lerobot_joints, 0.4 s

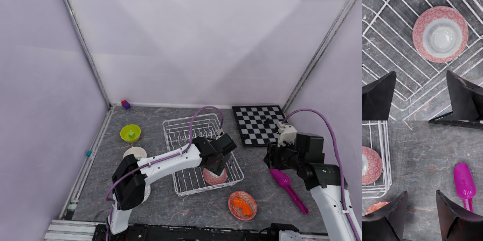R joints -1 55 60 -49 -9 -8, 259 -286 235, 72 15 -68, 20 -98 -1, 40. L joints -59 112 99 -52 -18 -23, 263 -54 149, 46 -19 -86, -50 -86 -8, 69. Camera -120 47 885, 65 3 -76, 5 -100 0
{"right_j1.pos": -1.4, "right_j2.pos": 54.6, "right_j3.pos": 60.1, "right_j4.pos": -48.8, "right_j5.pos": -9.4, "right_j6.pos": -8.4, "right_grip.pos": 48, "left_j1.pos": -58.7, "left_j2.pos": 111.7, "left_j3.pos": 99.3, "left_j4.pos": -52.4, "left_j5.pos": -17.7, "left_j6.pos": -23.1, "left_grip.pos": 82}

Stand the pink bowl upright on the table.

{"right_j1.pos": -1.4, "right_j2.pos": 54.6, "right_j3.pos": 60.1, "right_j4.pos": -48.8, "right_j5.pos": -9.4, "right_j6.pos": -8.4, "right_grip.pos": 48, "left_j1.pos": -59.4, "left_j2.pos": 119.9, "left_j3.pos": 105.7, "left_j4.pos": -48.3, "left_j5.pos": -17.5, "left_j6.pos": -25.9, "left_grip.pos": 82}
